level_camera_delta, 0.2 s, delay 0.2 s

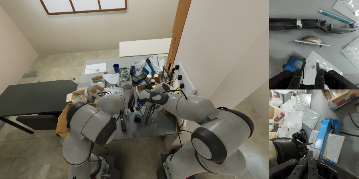R 20 860 559, -47 85 23, 87 49 -5, 0. L -63 986 560, 1 100 0, -24 0 97, 26. Camera 1082, -3 77 64, 100 3 0

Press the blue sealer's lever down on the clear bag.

R496527479500500500499 L500500501500500500474
